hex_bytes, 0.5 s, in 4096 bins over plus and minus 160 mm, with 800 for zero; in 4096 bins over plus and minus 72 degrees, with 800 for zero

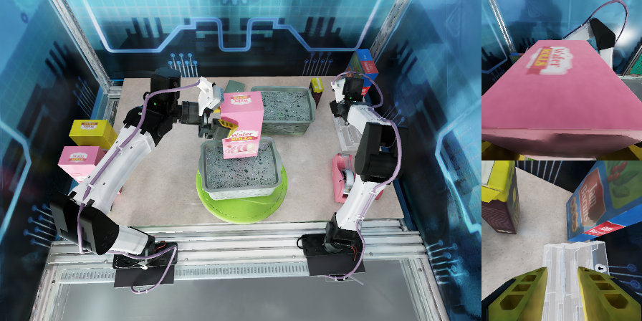R 424 818 703, 28 69 67, 90 -43 7, 36. L -7 571 445, 96 25 11, 11 0 -99, 61. Camera 931, 2 87 48, 100 -2 0

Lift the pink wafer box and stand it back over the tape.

7628048AC80080080099B76F7E382C7F180D83675E
